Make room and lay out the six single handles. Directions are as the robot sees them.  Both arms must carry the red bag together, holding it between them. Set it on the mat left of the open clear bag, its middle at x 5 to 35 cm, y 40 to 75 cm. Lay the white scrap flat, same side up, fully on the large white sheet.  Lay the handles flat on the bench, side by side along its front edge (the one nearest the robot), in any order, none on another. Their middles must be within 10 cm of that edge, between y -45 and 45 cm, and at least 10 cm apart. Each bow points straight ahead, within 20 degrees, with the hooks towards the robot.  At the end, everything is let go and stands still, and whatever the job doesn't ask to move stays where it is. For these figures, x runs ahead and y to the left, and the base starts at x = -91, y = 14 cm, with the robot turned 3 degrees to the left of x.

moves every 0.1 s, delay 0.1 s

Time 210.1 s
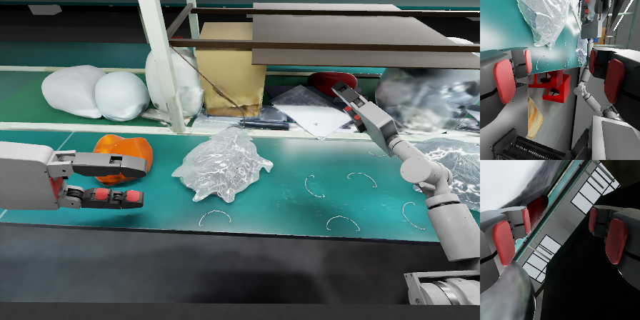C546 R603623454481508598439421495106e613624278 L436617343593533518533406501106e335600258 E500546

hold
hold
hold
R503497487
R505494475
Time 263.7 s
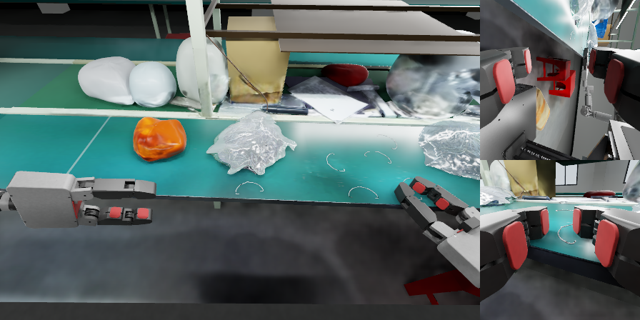C546 R634646361464504593593501536035e635623205 L434639338592533520533406501106e342607250 E500546

R500501500500500500513
hold
R500499500500500500506
hold
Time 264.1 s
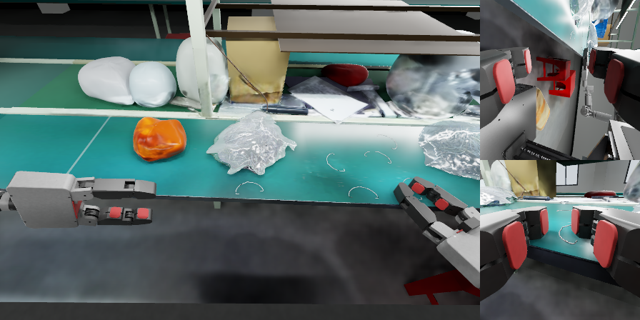C546 R633646361464504593593501536043e635623205 L434639338592533520533406501106e342607250 E500546

R500499500500500500505
hold
hold
R501500500500500500506
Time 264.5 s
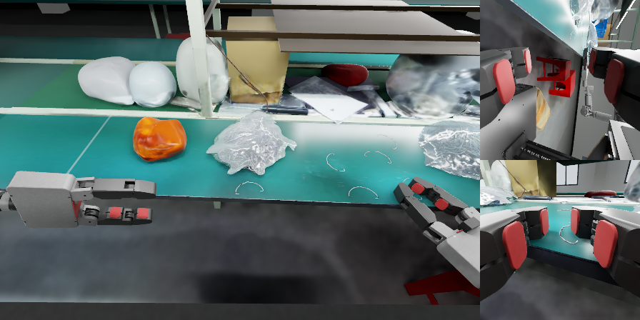C546 R633646361464504593593501536050e635623205 L434639338592533520533406501106e342607250 E500546

hold
R500499500500500500511
hold
R500501500500500500461
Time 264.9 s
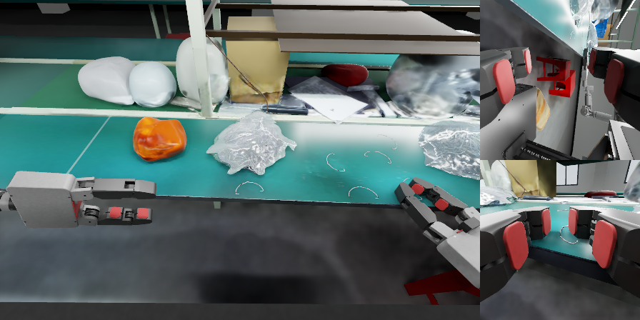C546 R633646361464504593593501536051e635623205 L434639338592533520533406501106e342607250 E500546

R500501500500500500460
R500500500500500500500
R500500500500500500505
R500503499499500500492
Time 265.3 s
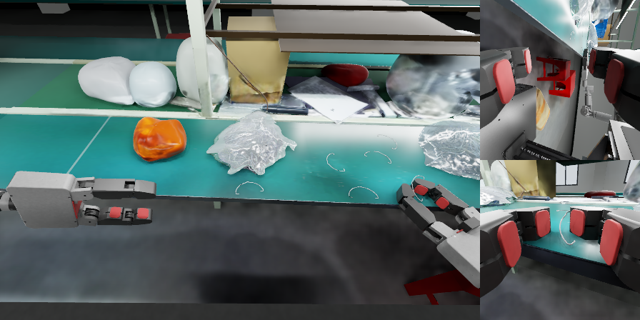C546 R634645362465504593593501535003e635622205 L434639338592533520533406501106e342607250 E500546

R498501498
R499497499
R500498500500500500505
R500499500500500500505
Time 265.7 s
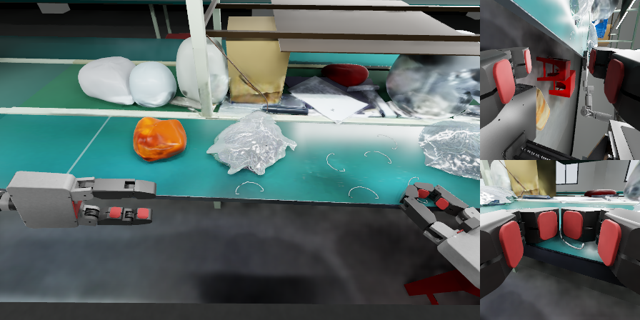C546 R633646361464505593593501536007e635622205 L434639338592533520533406501106e342607250 E500546

hold
hold
hold
hold
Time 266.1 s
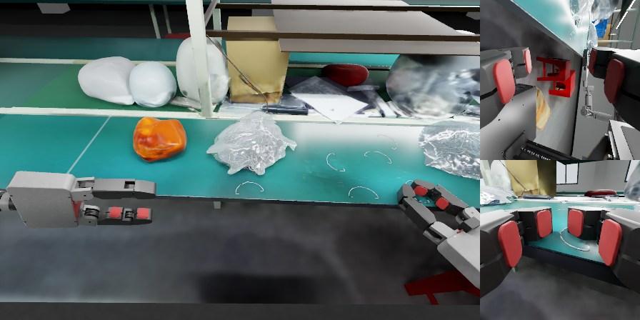C546 R633646361464505593593501536003e635622205 L434639338592533520533406501106e342607250 E500546

hold
hold
hold
hold
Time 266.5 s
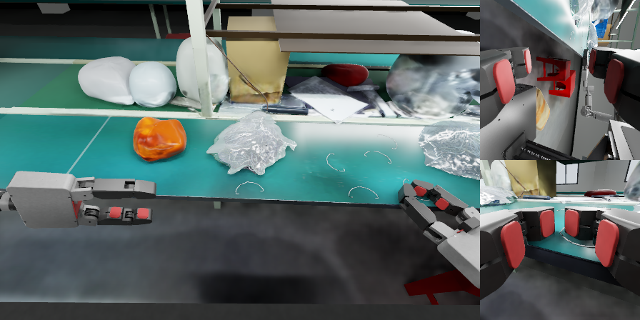C546 R633645361464505593593501536002e635622205 L434639338592533520533406501106e342607250 E500546

hold
hold
hold
hold
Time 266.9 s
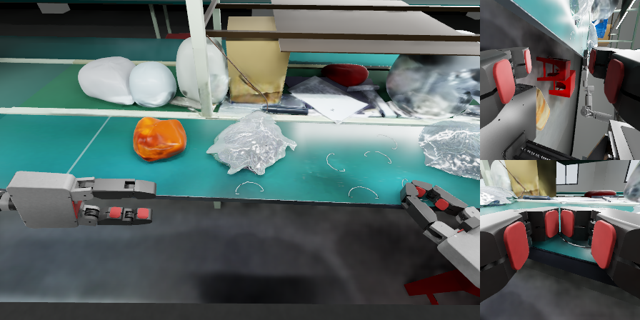C546 R633645361464505593593501536002e635622205 L434639338592533520533406501106e342607250 E500546

hold
hold
hold
hold
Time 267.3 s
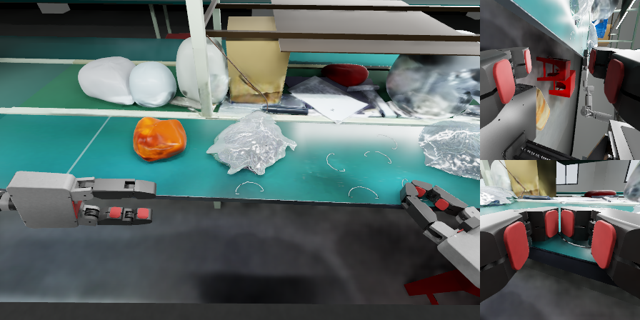C546 R633645361464505593593501536002e635622204 L434639338592533520533406501106e342607250 E500546

hold
hold
hold
hold
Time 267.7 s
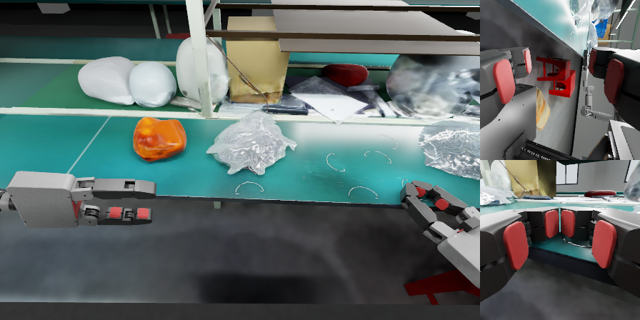C546 R633645361464505593593501536003e635622204 L434639338592533520533406501106e342607250 E500546

hold
hold
hold
hold
